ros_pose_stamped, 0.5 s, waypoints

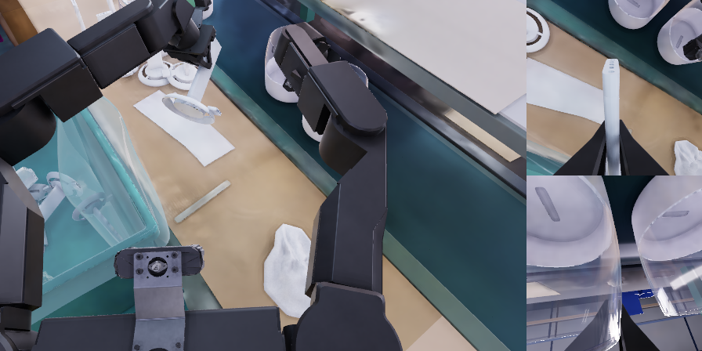R 712 -320 157, 47 -41 -78, 77 62 14, 8. L 616 -28 250, 27 -34 -90, -45 -87 19, 10. Camera -88 -90 778, 59 -6 -80, -7 -100 3
right_pose: {position: {x: 0.7122, y: -0.3202, z: 0.1567}, orientation: {x: 0.430, y: 0.840, z: -0.082, w: 0.320}}
right_gripper: {position: 0.0080}
left_pose: {position: {x: 0.6160, y: -0.0276, z: 0.2500}, orientation: {x: 0.952, y: -0.214, z: 0.172, w: 0.138}}
left_gripper: {position: 0.0101}

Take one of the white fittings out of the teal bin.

right_pose: {position: {x: 0.7122, y: -0.3199, z: 0.1525}, orientation: {x: 0.429, y: 0.840, z: -0.084, w: 0.320}}
right_gripper: {position: 0.0397}
left_pose: {position: {x: 0.6159, y: -0.0279, z: 0.2501}, orientation: {x: 0.952, y: -0.214, z: 0.172, w: 0.138}}
left_gripper: {position: 0.0000}
